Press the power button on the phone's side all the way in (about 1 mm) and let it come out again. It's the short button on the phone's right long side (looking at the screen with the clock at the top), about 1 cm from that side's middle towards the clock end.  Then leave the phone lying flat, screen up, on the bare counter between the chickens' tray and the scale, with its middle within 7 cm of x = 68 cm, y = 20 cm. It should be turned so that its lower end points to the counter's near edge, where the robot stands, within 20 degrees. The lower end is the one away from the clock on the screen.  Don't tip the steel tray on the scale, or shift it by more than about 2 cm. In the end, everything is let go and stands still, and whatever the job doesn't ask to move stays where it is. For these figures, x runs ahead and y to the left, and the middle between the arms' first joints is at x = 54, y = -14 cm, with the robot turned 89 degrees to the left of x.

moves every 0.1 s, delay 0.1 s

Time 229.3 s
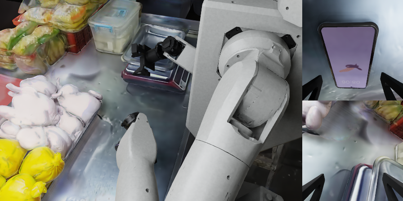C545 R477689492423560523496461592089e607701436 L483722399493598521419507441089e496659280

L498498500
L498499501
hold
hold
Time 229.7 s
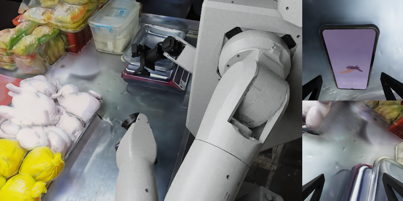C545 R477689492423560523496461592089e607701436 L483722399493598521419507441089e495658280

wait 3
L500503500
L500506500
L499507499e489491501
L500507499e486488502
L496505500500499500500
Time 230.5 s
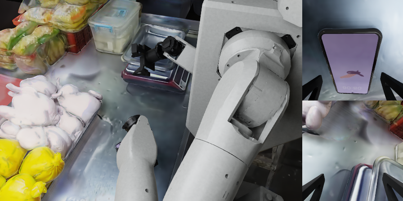C545 R477689492423560523496461592089e607701436 L485725399495598521419508442089e494658280

L489501500
L495505500
L501508500e489492503
L502508500e487490503
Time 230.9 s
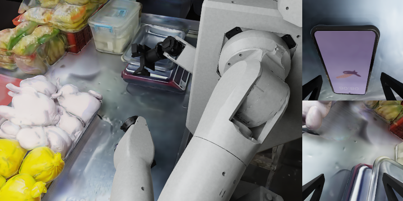C545 R477689492423560523496461592089e607701436 L482727399493598521420507441089e491655280

L500503502
L493496507
L501500506
L505504504499500501500e490496506
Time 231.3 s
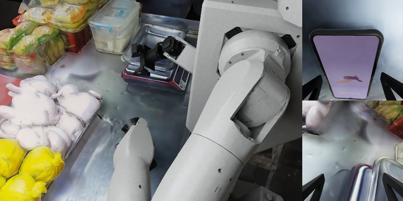C545 R477689492423560523496461592089e607701436 L483728399493598521420507440089e488653281

L506506503e488495507
L499503502498500503500
L492500502497500506500
L498501501498500504500
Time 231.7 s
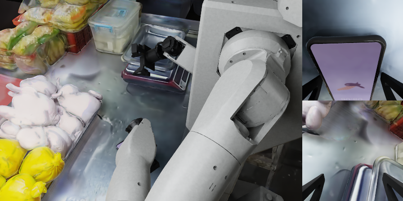C545 R477689492423560523496461592089e607701436 L484730399490598518420503440089e485652283

L502501502
hold
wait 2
L501503500
L501504500
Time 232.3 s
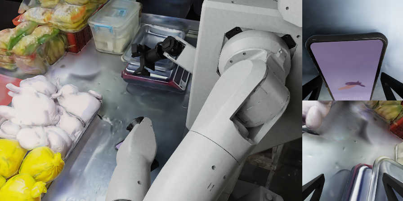C545 R477689492423560523496461592089e607701436 L483730399488598517420500440089e485653284

L500503500500500500469
L501502501500500500469
L501501501500500500478
L501501501500500500478
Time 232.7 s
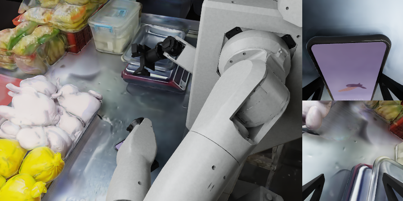C545 R477689492423560523496461592089e607701436 L483731399488598517420500440081e485653284

L501501501500500500478
L501490501
L501479500
L500482500
L498488503e494492500
L495495500e495494500
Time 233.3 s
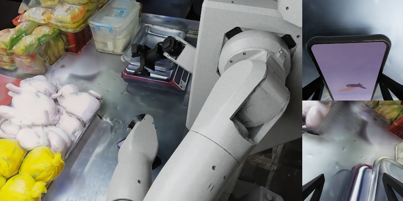C545 R477689492423560523496461592089e607701436 L486727400489598517420501440081e485653284

L495496500
L495496501
L496496501
L498497501
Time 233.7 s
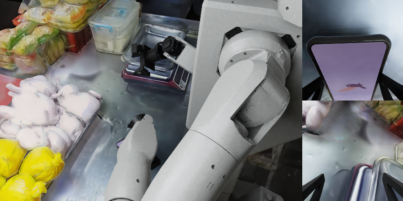C545 R477689492423560523496461592089e607701436 L485727400488598516420500440081e484652284

L499498500
hold
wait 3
L503494513500496500490
L507488526500491500490
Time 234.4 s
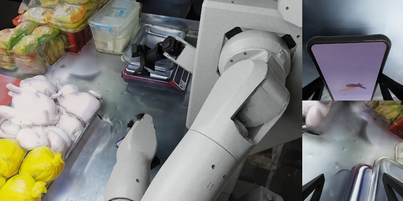C545 R477689492423560523496461592089e607701436 L484726399488598515421500439081e483652285

L510486533501492499490
L516490540503493498490
L514495537501491499490
L511498535500491500490
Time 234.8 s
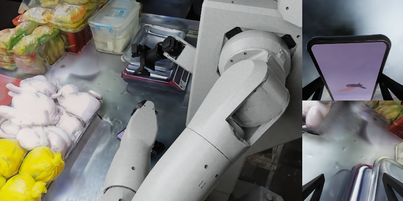C545 R477689492423560523496461592089e607701436 L487722410486598514430500429081e480658295

L513499539501492499490
L515501539501491499490
L514502536501492499490
L515503537501492499490
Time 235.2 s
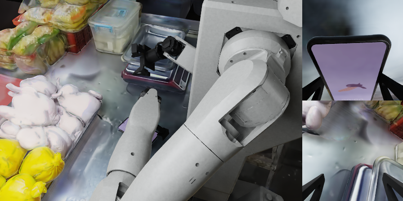C545 R477689492423560523496461592088e607701436 L489721423483598512440499420081e478667310

L514504537500491499490
L514504536500491499490e495511543
L515505538501492499490e493508544
L512505537500491500490
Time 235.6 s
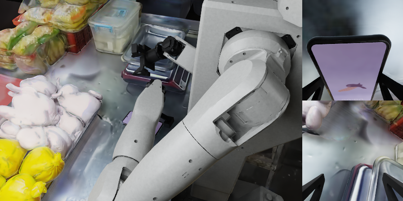C545 R477689492423560523496461592088e607701436 L494723436483598509452500412081e478674325

L506502537501491501490
L509507532501493500490
L510510524501494500490e497501528
L510513517500495500490e495498524
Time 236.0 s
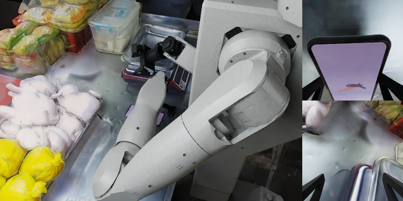C545 R477689492423560523496461592088e607701436 L496725448481598508463500407081e478677339

L505509514499496500490
L498502516501496501490
L501503513501497501490
L504504508e496497511
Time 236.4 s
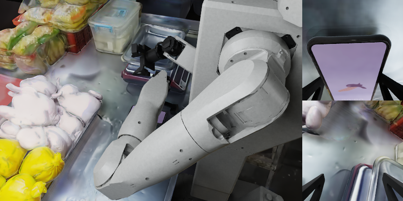C545 R477689492423560523496461592088e607701436 L498729453481598506469500405081e478677345

L504506504e495495507
L501506502
L498506503
L500508502
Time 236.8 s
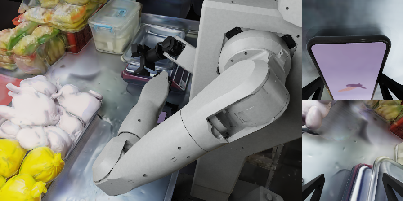C545 R477689492423560523496461592088e607701436 L499731454481598506469500405081e477676347

L502506501
L502504500
L501504500
L501504500
L502504500
L502504500
L501503500
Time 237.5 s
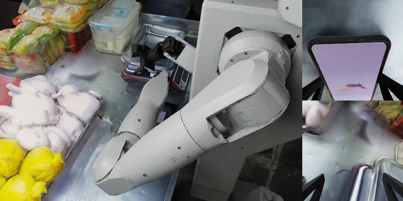C545 R477689492423560523496461592088e607701436 L498731455480598507469500405081e477676348

L500503499
L500503499
L501503499499500500514
L500502499499500500509
L500502499500500500508
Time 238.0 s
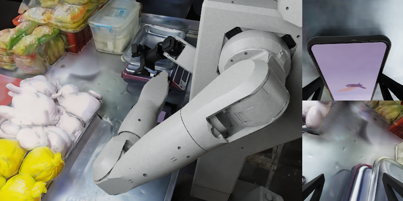C545 R477689492423560523496461592088e607701436 L498731455480598507469500405084e477676348

hold
hold
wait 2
L501487500
L501474500
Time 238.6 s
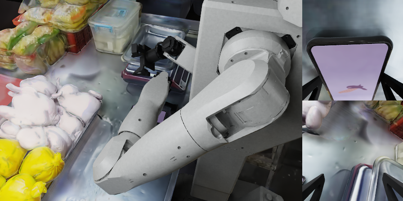C545 R477689492423560523496461592088e607701436 L499731455480598507469500405088e476676348

L498455495
L493443491
L491460493e477476499
L494485497e484483501
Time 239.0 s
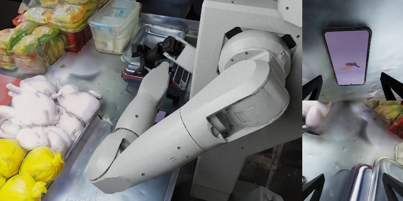C545 R477689492423560523496461592088e607701436 L500716453481598507468501405088e473673348

L496499499
L498499500
hold
hold
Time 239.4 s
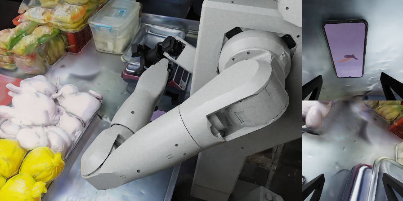C545 R477689492423560523496461592088e607701436 L498713452480598507468501405088e470669348

hold
hold
hold
hold
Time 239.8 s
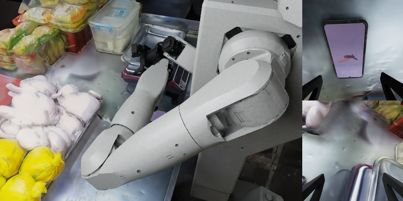C545 R477689492423560523496461592088e607701436 L498714452480598507468501405088e470669348

hold
hold
hold
hold
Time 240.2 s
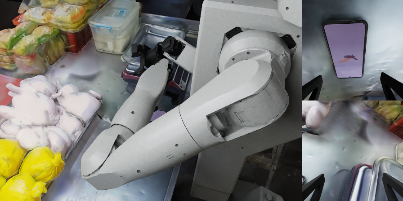C545 R477689492423560523496461592088e607701436 L498714452480598507469501405088e470669348

hold
hold
hold
hold
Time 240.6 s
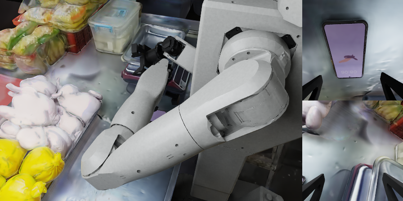C545 R477689492423560523496461592088e607701436 L498714452480598507469501405088e470669348

done
